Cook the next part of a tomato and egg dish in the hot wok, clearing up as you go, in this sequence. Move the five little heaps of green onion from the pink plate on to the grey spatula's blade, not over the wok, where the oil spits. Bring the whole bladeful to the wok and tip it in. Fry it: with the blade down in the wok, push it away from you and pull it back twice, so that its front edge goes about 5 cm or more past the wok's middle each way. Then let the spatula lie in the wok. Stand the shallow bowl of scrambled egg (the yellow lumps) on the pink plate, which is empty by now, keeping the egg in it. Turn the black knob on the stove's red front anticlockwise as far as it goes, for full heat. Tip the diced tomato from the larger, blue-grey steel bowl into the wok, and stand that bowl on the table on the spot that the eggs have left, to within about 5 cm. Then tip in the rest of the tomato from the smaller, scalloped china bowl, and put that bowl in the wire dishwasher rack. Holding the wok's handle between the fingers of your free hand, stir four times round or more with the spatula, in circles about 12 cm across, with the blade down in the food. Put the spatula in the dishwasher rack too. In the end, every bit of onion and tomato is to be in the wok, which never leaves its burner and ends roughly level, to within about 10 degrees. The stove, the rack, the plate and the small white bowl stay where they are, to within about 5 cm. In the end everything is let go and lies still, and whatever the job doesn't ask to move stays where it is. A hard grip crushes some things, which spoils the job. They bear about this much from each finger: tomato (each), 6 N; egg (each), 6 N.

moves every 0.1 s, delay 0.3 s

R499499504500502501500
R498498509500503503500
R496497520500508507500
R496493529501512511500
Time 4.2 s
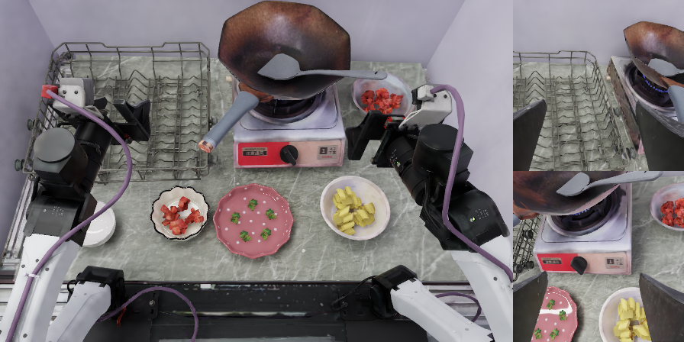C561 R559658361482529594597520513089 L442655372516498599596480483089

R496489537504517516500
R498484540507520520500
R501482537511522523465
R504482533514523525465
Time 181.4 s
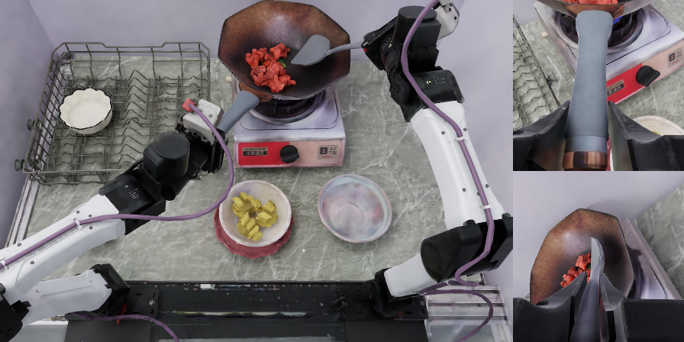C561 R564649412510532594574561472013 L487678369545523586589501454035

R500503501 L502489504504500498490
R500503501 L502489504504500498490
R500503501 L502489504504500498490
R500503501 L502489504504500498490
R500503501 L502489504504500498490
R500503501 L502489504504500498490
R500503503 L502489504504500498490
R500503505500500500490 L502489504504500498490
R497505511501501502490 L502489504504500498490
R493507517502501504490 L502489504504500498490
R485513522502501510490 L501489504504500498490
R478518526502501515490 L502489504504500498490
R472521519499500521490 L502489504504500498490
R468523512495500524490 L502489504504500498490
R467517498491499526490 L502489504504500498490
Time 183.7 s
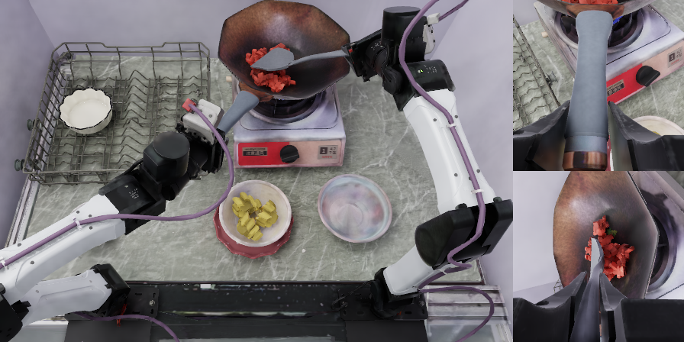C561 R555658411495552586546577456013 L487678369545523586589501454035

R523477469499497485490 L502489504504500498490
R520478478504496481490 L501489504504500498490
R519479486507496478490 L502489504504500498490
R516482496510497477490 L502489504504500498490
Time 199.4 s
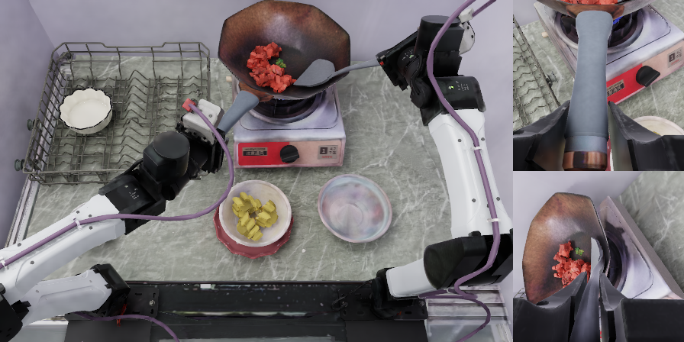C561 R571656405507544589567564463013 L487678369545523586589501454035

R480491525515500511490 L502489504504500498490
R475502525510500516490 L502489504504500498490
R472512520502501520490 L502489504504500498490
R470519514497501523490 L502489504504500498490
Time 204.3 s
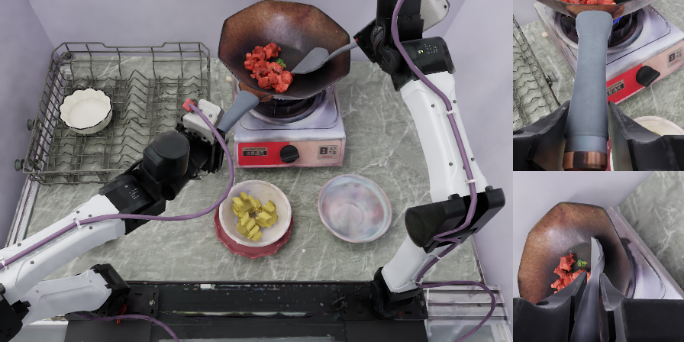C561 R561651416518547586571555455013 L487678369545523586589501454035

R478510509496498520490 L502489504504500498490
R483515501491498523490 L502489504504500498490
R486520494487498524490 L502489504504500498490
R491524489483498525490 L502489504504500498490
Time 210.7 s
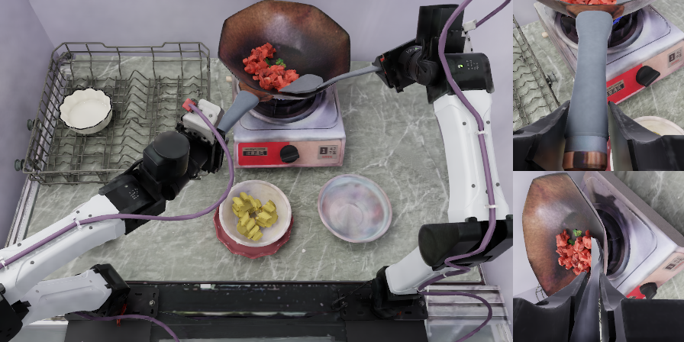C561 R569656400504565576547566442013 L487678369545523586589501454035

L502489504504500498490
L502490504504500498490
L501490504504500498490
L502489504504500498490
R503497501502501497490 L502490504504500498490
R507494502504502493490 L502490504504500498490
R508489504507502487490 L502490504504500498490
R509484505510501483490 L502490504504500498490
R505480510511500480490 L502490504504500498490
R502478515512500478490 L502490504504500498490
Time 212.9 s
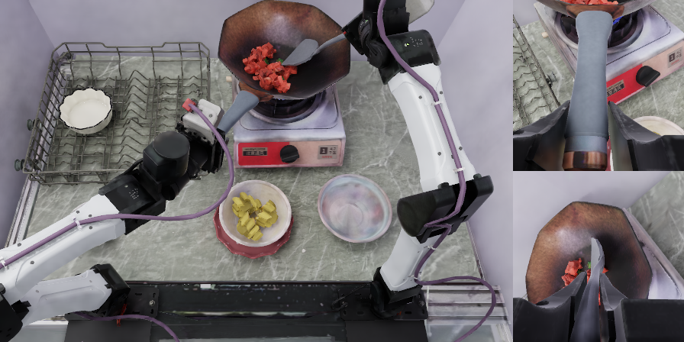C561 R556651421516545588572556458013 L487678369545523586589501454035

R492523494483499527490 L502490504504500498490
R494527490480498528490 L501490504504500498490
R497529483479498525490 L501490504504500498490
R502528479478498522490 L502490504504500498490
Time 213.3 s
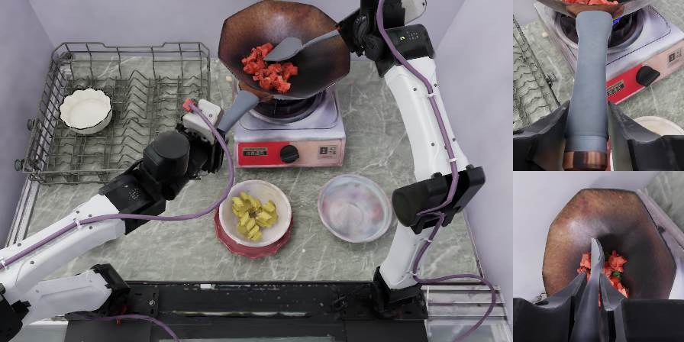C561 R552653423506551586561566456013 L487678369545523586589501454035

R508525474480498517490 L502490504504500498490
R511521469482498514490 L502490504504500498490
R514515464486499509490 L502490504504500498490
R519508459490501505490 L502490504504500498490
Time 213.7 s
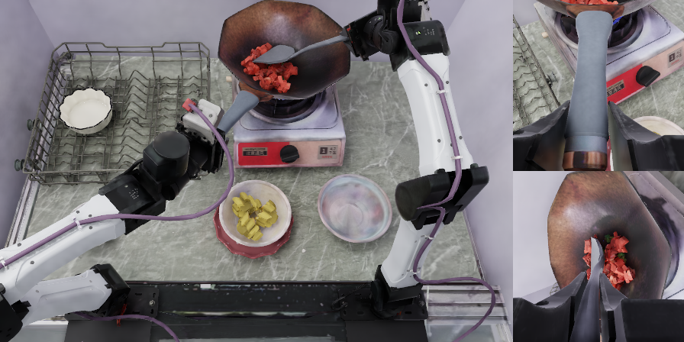C561 R555657421496561579546571447013 L487678369545523586589501454035

R524496456496502499490 L502489504504500498490
R528492455499503493490 L502490504504500498490
R529491461503503487490 L502490504504500498490
R530490469505504483490 L501490504504500498490
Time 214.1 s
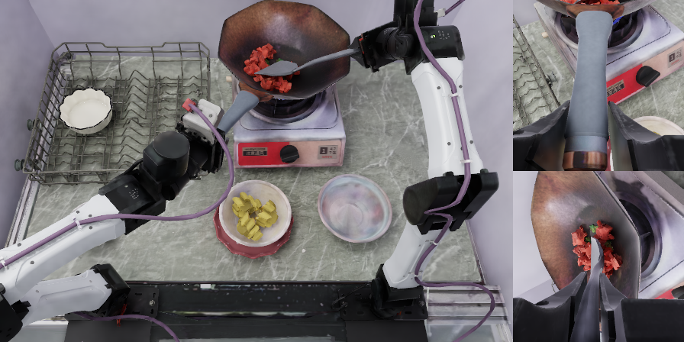C561 R560661414492568573539569439013 L487678369545523586589501454035

R526487481508504479490 L502490504504500498490
R523483491510503476490 L502490504504500498490
R513482504512502475490 L502490504504500498490
R505481513512500474490 L502489504504500498490
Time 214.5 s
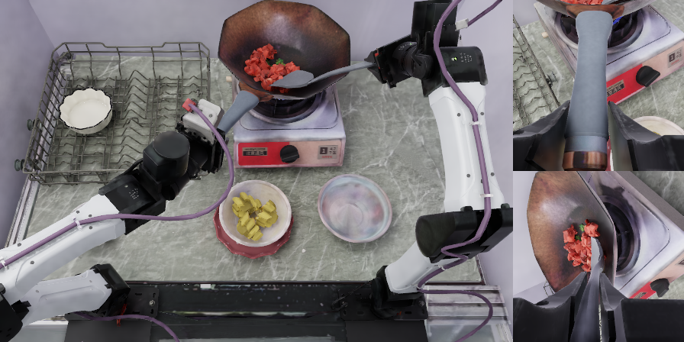C561 R566657402500565576544568441013 L487678369545523586589501454035

R496482523511498476490 L502489504504500498490
R493483529510498478490 L502490504504500498490
R488488537508498482490 L502489504504500498490
R484491543507498485490 L502490504504500498490
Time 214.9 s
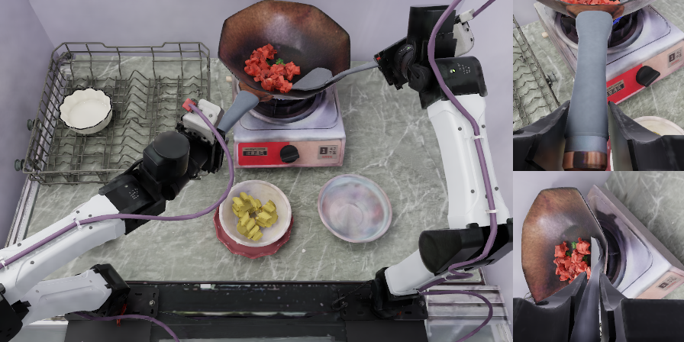C561 R568653401514556582559562448013 L487678369545523586589501454035

R480493544506497491490 L502490504504500498490
R478493542506498495490 L502490504504500498490
R479494537504498502490 L502490504504500498490
R478498533503499506490 L502490504504500498490
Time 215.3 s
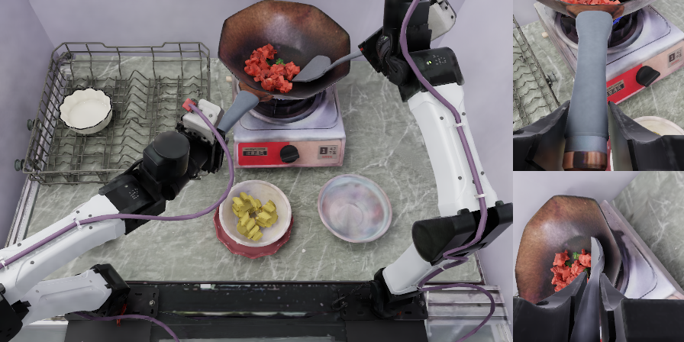C561 R563651410517548586571555455013 L487678369545523586589501454035

R479506526499499512490 L502490504504500498490
R477514520496498518490 L502489504504500498490
R478520512492498523490 L502490504504500498490
R481524504488497526490 L502489504504500498490
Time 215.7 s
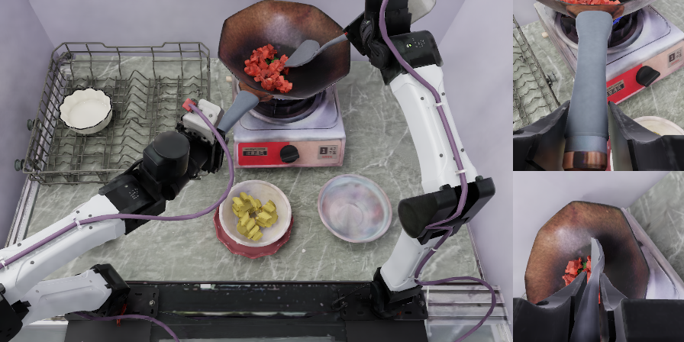C561 R557650420516545588572556459013 L487678369545523586589501454035

R486526496484497527490 L502490504504500498490
R494527492481498527490 L502490504504500498490
R499529487479498526490 L502490504504500498490
R501528482478498524490 L502490504504500498490
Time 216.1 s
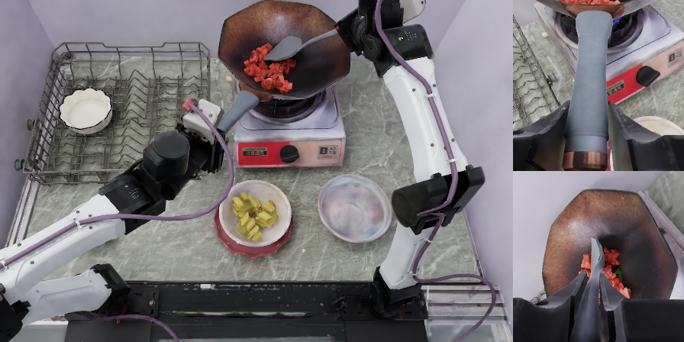C561 R551653423507550586562566457013 L487678369545523586589501454035

R506526476479499519490 L502490504504500498490
R508523471480498516490 L502490504504500498490
R513519466484499510490 L502490504504500498490
R518515460487499506490 L501490504504500498490
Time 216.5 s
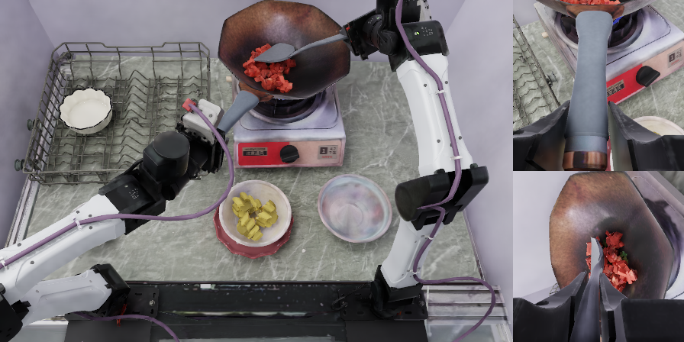C561 R554657421497560580546572448013 L487678369545523586589501454035

R524507455492501500490 L502490504504500498490
R527499454496501495490 L502490504504500498490
R528496458499502488490 L502490504504500498490
R528494464502502484490 L502490504504500498490
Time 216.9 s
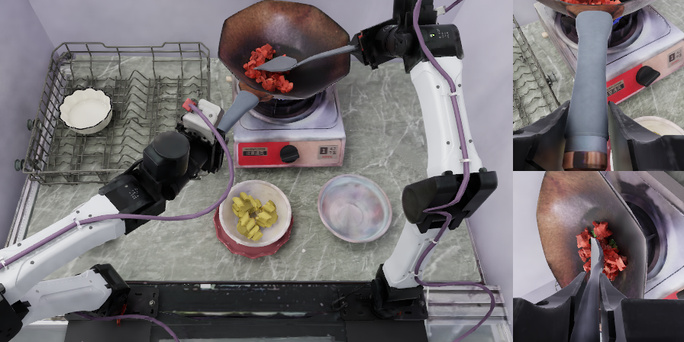C561 R559660416492567574538571440013 L487678369545523586589501454035

R526490475506503480490 L502490504504500498490
R524485484509504477490 L502490504504500498490
R516482497511502475490 L501489504504500498490
R509481507512501474490 L501490504504500498490
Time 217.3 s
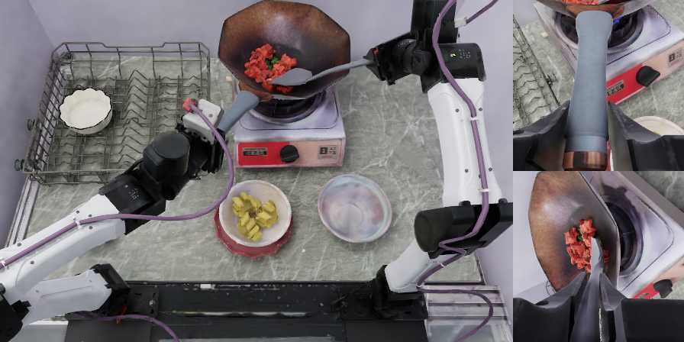C561 R566657404499566575543568441013 L487678369545523586589501454035

R499482519511499476490 L502490504504500498490
R495484526510498477490 L502490504504500498490
R490486534509498480490 L502490504504500498490
R486489541508498483490 L502490504504500498490
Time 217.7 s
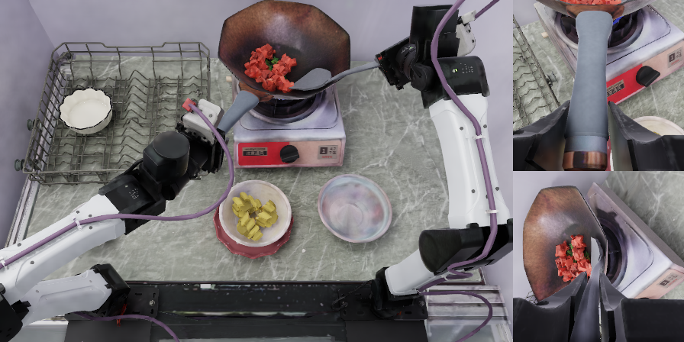C561 R569653401512557581557563447013 L487678369545523586589501454035

R481490546508497488490 L502490504504500498490
R477488545508495492490 L501490504504500498490
R484486534507496495490 L502490504504500498490
R491480519511492495490 L502490504504500498490
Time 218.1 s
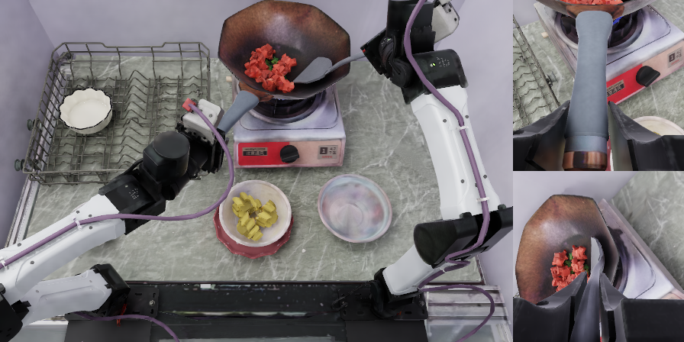C561 R563651409517549586570555455013 L487678369545523586589501454035

R496476505513487494490 L502490504504500498490
R499475495515483493490 L501489504504500498490
R499472488515481493490 L501490504504500498490
R501468487516481494490 L502490504504500498490
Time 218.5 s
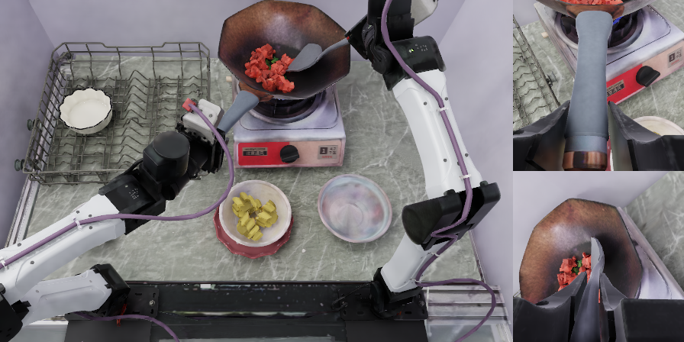C561 R558651417514543589576553462013 L487678369545523586589501454035

R501465488517481495490 L502490504504500498490
R500467489517480495490 L502490504504500498490
R499471489516479494490 L502490504504500498490
R500477491513483495490 L501489504504500498490
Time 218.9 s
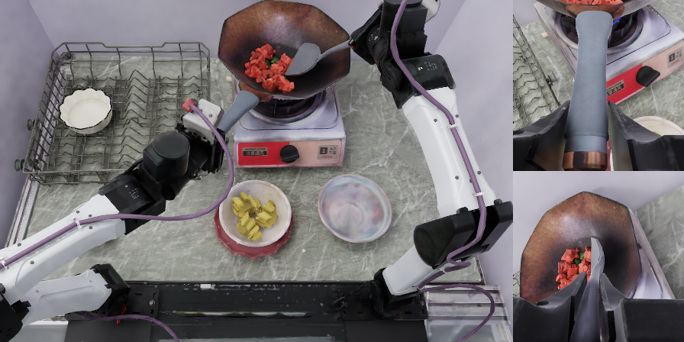C561 R557648413502535594584550480013 L487678369545523586589501454035

R501481493511488496490 L502490504504500498490
R502484495509491497490 L502490504504500498490
R505486496508493497490 L502490504504500498490
R506487497507495498490 L502489504504500498490
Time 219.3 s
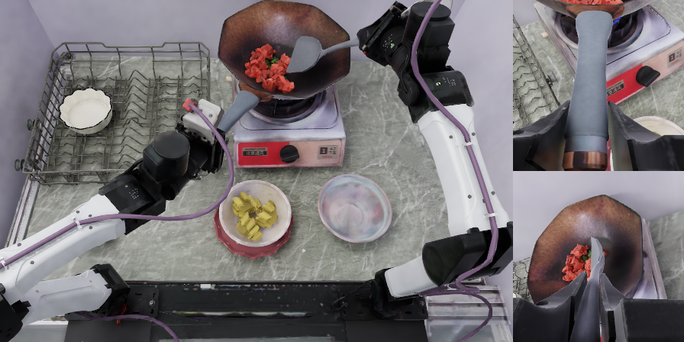C561 R559643409488526596588548498013 L487678369545523586589501454035

R505487498506497499490 L502490504504500498490
R503487499505497499490 L502490504504500498490
R502487500505498500490 L502490504504500498490
R502488500505498500490 L502490504504500498490
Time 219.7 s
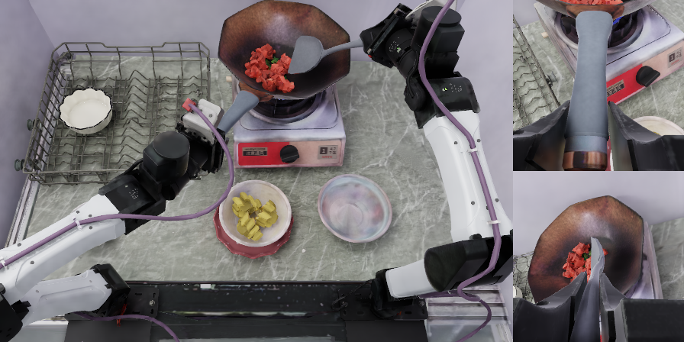C561 R560642408484523596589546504013 L487678369545523586589501454035

R503488500505499500490 L502490504504500498490
R503488501505499500490 L502490504504500498490
R503489500504500500490 L502490504504500498490
R502492500503500500490 L501490504504500498490
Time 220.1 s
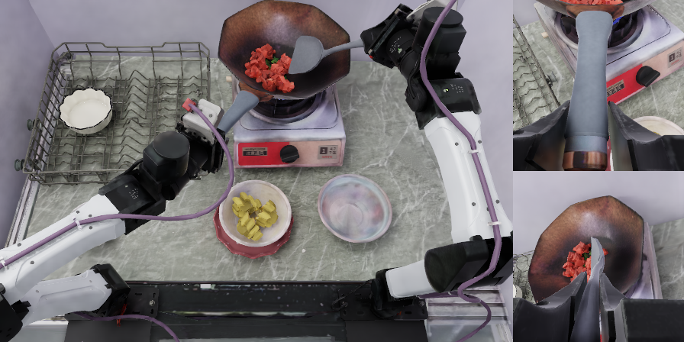C561 R560642407483522596589546505013 L487678369545523586589501454035

R500495500 L502490504504500498490
R500497500 L502490504504500498490
L502490504504500498490
L502490504504500498490
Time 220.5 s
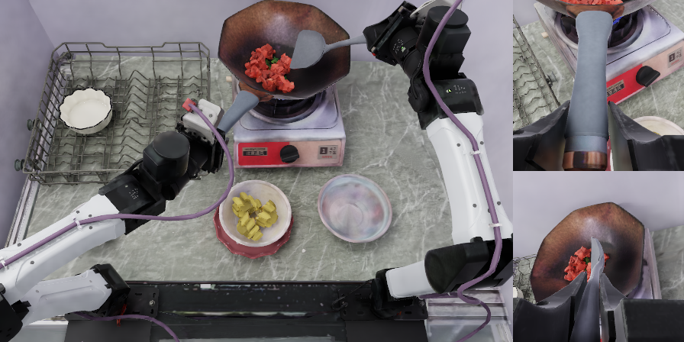C561 R560640408483519597589546507013 L487678369545523586589501454035

L502490504504500498490
R500495499 L502490504504500498540
R500490498 L502490504504500498540
R502477491501498500490 L502490504504500498537
R503466485501497500490 L499497501
R505464478500494501490 L496503496
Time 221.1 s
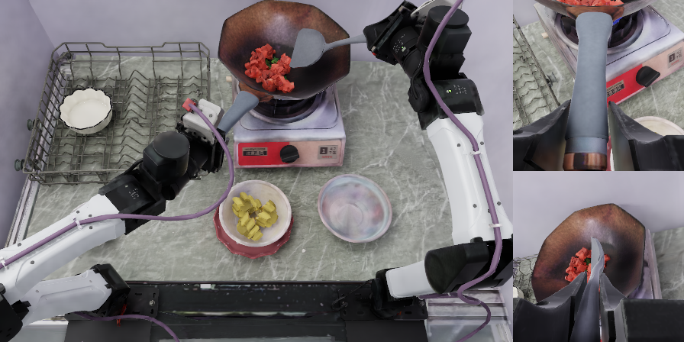C561 R560639408482518597589546507013 L487677369545522587589501454053

R504469473498492502490 L494506492
R503480471495490503490 L493505488
R500489465492488504490 L489504479
R497493459490486506490 L485506471497500502500
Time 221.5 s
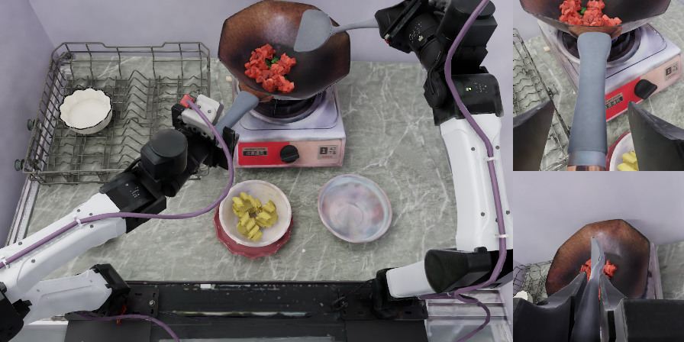C561 R562625403480511597588546513013 L488673371545517588589501454074

R496493455490485507490 L482510466496500503500
R492500450488483507490 L479517460494500505500
R489509448486482507490 L477526457492500507500
R487517451484482507490 L479532459491500508500
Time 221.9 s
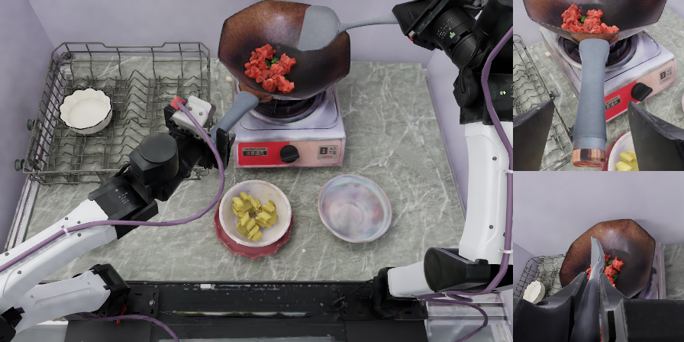C561 R566617395472510595586548520013 L486667366547512588588500453074

R485531456481482505490 L485538461492503510500
R484540460480481502490 L492543465492505511500
R484546464480481500490 L498546467492507511500
R483554468480481499490 L508546474494509512500
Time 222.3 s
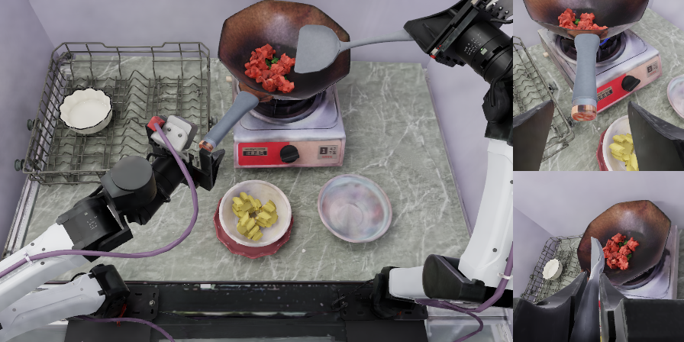C561 R566614380460513591581552528013 L481663354550508586586499449074

R482561472479482498490 L516543480496511512500
R481564475478482497490 L523541485497512512500
R479563478479482497490 L530536491499514511500
R476562480480482497490 L536530494500516510500
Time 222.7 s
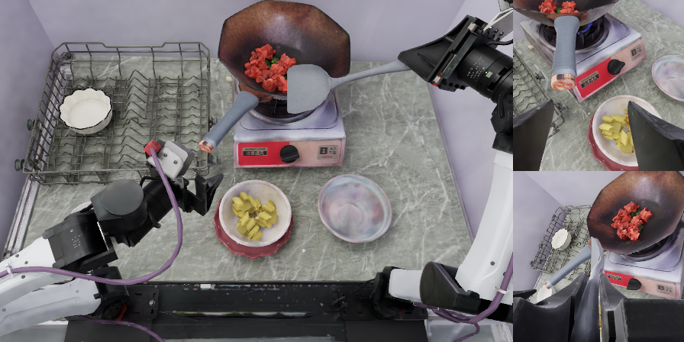C561 R563621370448522582577553535013 L482667344558511580581501441074

R473562479480482498490 L539525496502518508500
R477547481483485499490 L530521496501514506500
R475543483483486500490 L525517498501513505500
R471543485483486501490 L522514501502513505500
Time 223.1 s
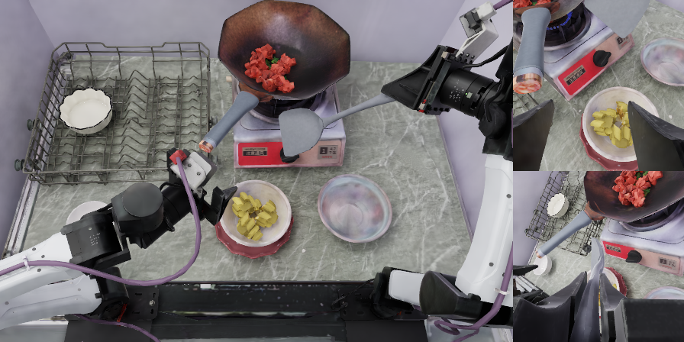C561 R559636366440535572576552539013 L491673342566515573573508432074

R465550486481484501490 L523512504502513505500
R473542490483488501490 L519512502501511505500
R472536495486490502490 L515507499501510503472
R469533499487491503490 L511500499501508501472
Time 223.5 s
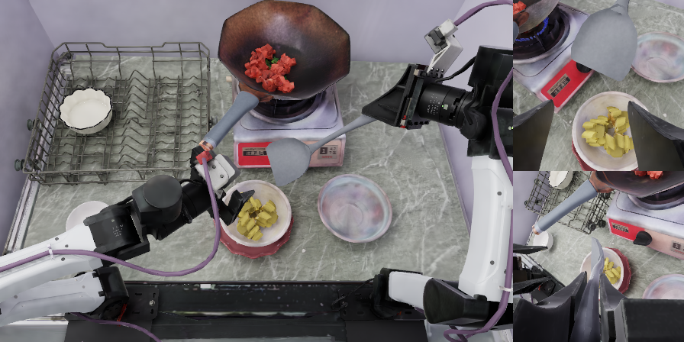C561 R552646362432542560572554544013 L500676344574517565564513424074

R463537501485490504490 L509497500501507500481
R468531498485492504490 L507500500500505501500
R472525502485494505490 L505503498500504501500
R475523504485496505490 L503503497499503501500
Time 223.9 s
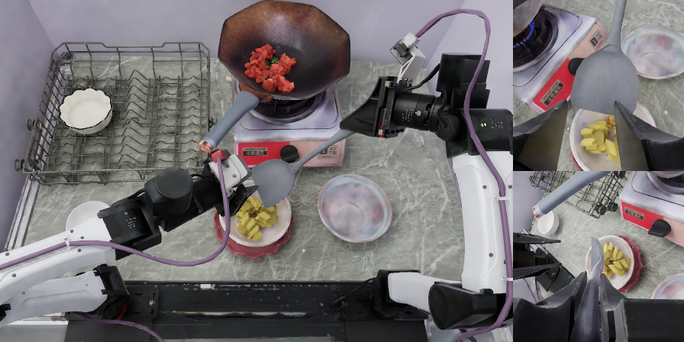C561 R544654361426546549567556549013 L504678345578519559557516420046

R475523504485496505490 L501503497
R475524501485496505490 L500504497
R479522500485496504490 L500505497
R482520499485497503490 L500505498
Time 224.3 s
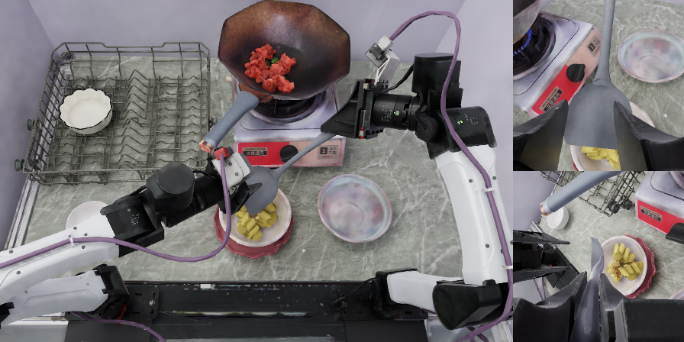C561 R536658362421544543561560552013 L506677346580518557555517418046

R486519498486497502490 L500505498
R487519497486497502490 L500505498
R487519496486497502490 L499505499
R485521496485497502490 L499505499
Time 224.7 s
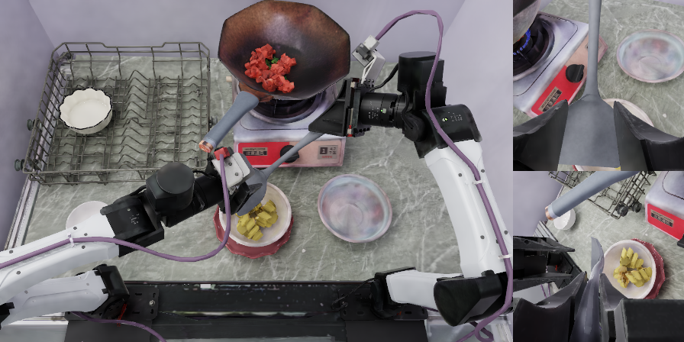C561 R531659363418542540558562552013 L506677345581518557554517418046

R484522496485496502490 L499505499
R487522496485497502490 L499504499
R490520495486498501490 L499504499
R493519494486498501490 L499503499
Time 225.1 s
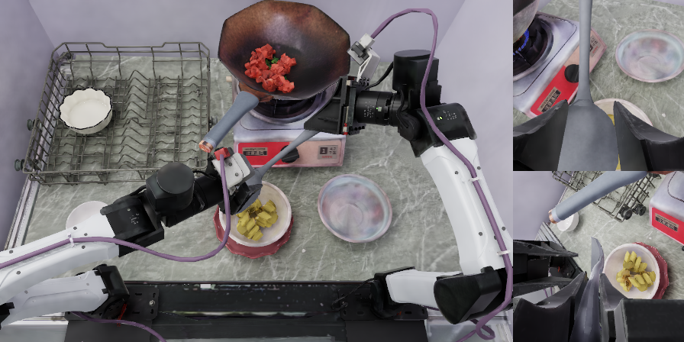C561 R529659364417541539556564553013 L506677345581518556554517417046

R493518493486498501490 L500501500
R494519493486497500490
R494519493486497500490
R494518492487497500490
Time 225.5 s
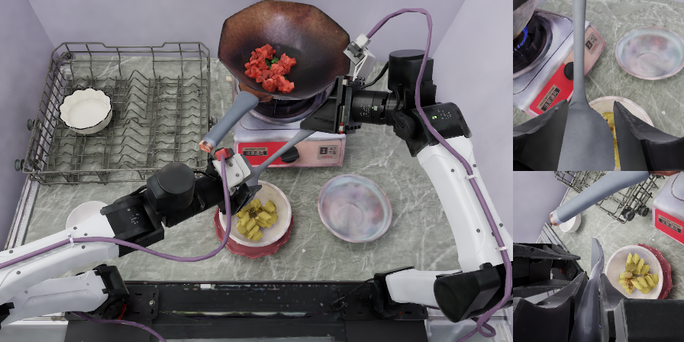C561 R528660364417540538555565553013 L506678345581519556554517417046

R496515491489498500490
R498508491493498500490
R500501494497499500490
R500499497
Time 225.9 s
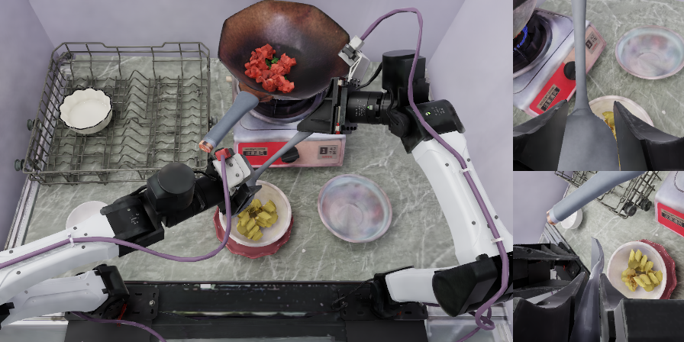C561 R526663364416543534555568548013 L506678345581519556554517417046

R500498499
R500497500
R500497501
R500497501
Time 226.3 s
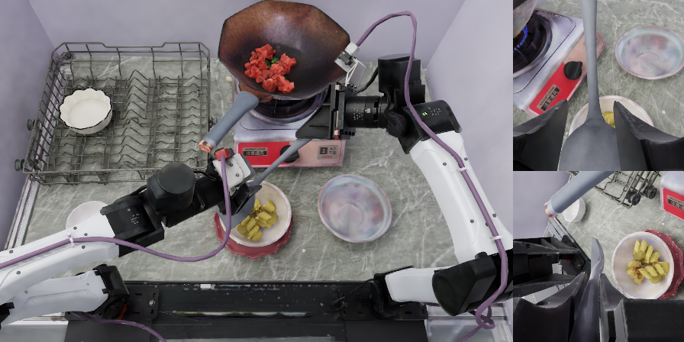C561 R526665362416545531554571545013 L506678345581519556554517417046

R500497501
R500497501
R500497501
R500497501
R500497501
R500497501
R500497501
R500498501
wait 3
L503500502
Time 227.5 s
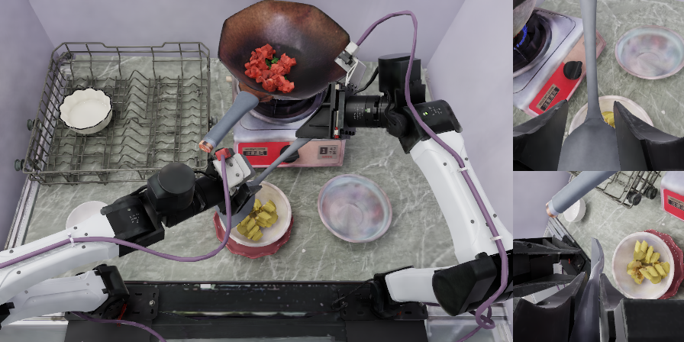C561 R526664362416545531554571545013 L506679345581520556554516417046

L506500505498500500500
L513500511496499500500
L518497515495499499500
L514496513496499499500
L513498511
L511498508
L512497508
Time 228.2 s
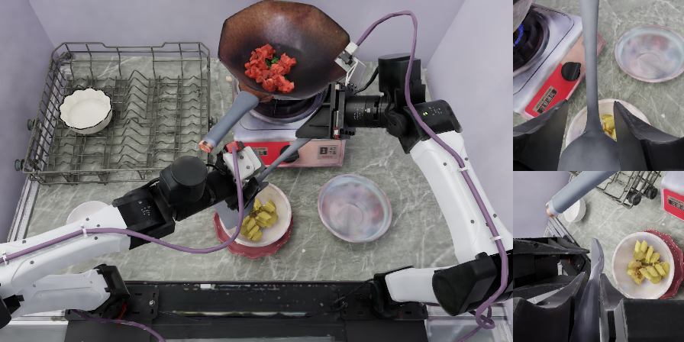C561 R526664362416545531554571545013 L510680348579523556554514417046

L511497508
L510494507501501497500
L510492507501501496500
L510492507501501496500
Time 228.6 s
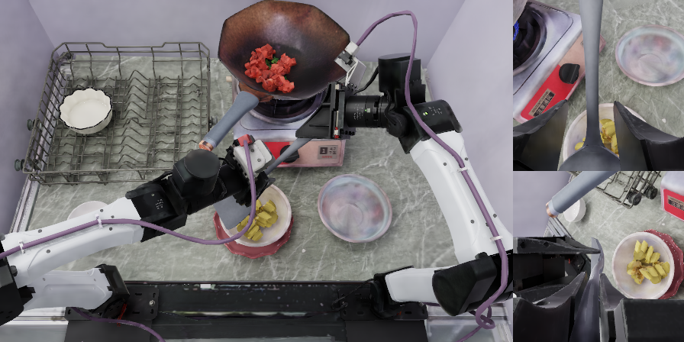C561 R526664362416545531554571545013 L513682351579526556555513417046

L509493507501501497500
L508494506501501497500
L506493504501501497500
L504492503501501497500
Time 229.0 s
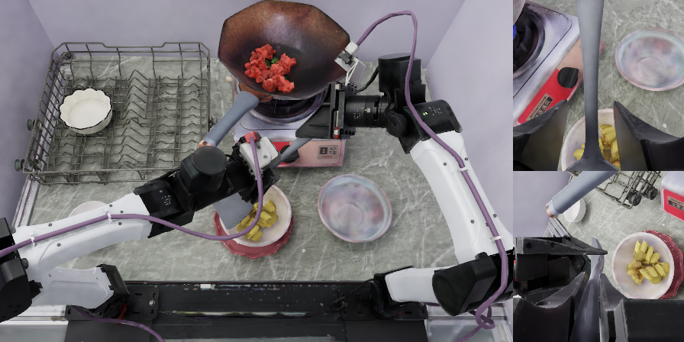C561 R526664362416544531554571546013 L516682353579526556555512417046

L503492502502501497460
L502492502502501497460
L502493502501501497467
L501494502501501498488
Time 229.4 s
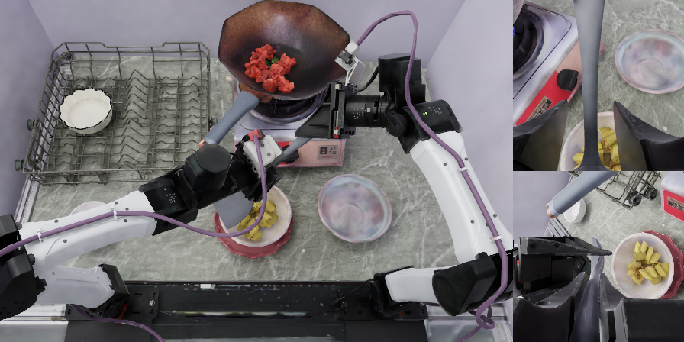C561 R526664363416544531554571546013 L517682353579526556555512417040

L501494502501500498488
L501494502501500498488
L501494501
L501494501
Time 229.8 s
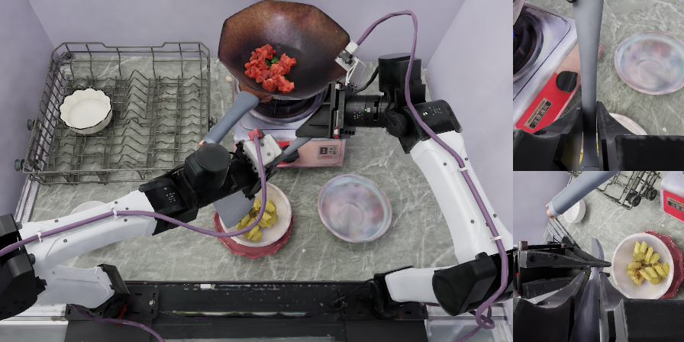C561 R526664363416544531554571546013 L517682353579525555554511417013

L501494501
L501494501
L501494501
L501494501
L501494501
L501494501
L501494501
L501495501
L501495501
L501495501
L501495501
L501495501
L501496501
R501501499 L501496501
R501501499 L501496501
R500501499 L501496500
R500502499 L501496500
R500502499 L500496500
R500502499 L501497500
R500502499 L501497500
R500502499 L501497500
R500502499 L501497500
R500502499 L501497500
R500502499499500500540 L501497500
R500502499499500500540 L501497500
R500502499499500500540
R499502499499500500509 L499503499
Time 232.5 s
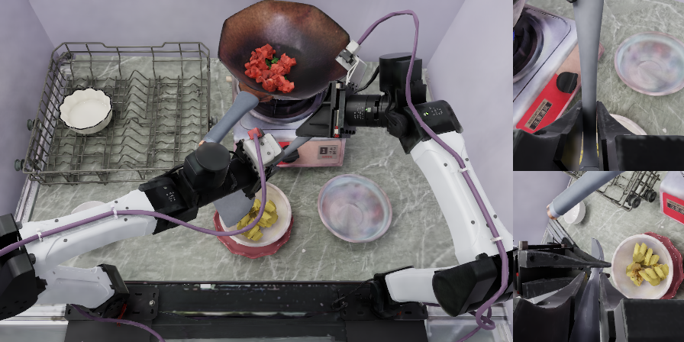C561 R526664363416544532554570546015 L517681354580525555554511417013

R499502499499500500506 L499504499
R500502499 L499504499
R503501497 L499504499
R506500495 L499504499
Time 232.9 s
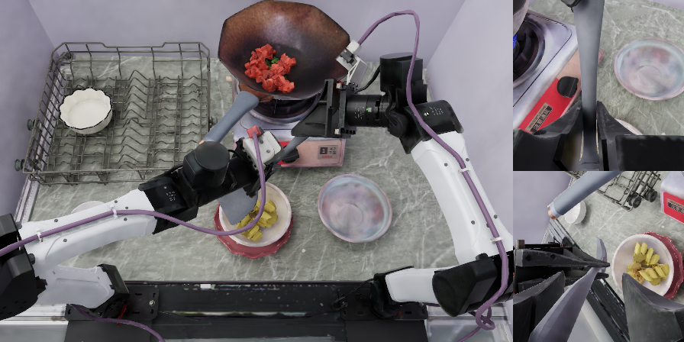C561 R526664363416544532554570546057 L518680354580523556555511417013

R515497489 L499504499
R524495484 L499504499
R533492480 L495502497499499502490
R539490478 L491501494497498503490
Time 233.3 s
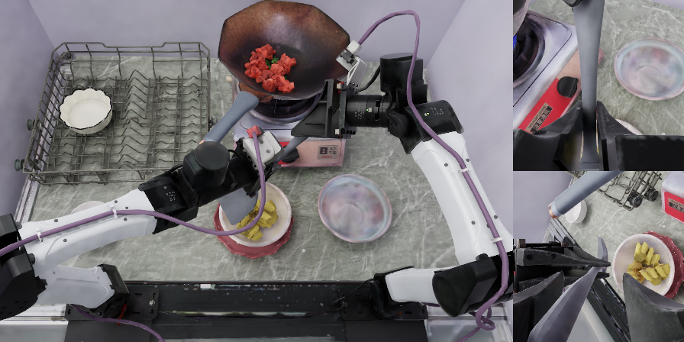C561 R526664362415544531553571546058 L518679354580522556555511417013

R537490478 L483490489495495503490
R532489478 L475479485493492502490
R522490482 L475482485493492503490
R515493487 L472485483491491504490
